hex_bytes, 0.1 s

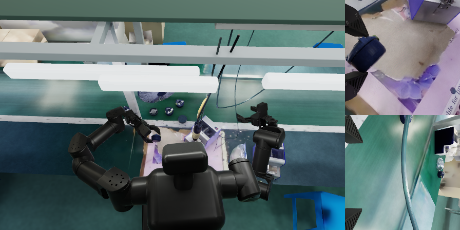R 440 1047 654, -35 57 74, 90 -2 44, 108. L -129 1151 517, 48 88 -4, -70 36 -61, 65. Camera 1204, -1 86 51, 100 1 0

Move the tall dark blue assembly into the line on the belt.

8008008008008008000007D98157A182D7E7866894
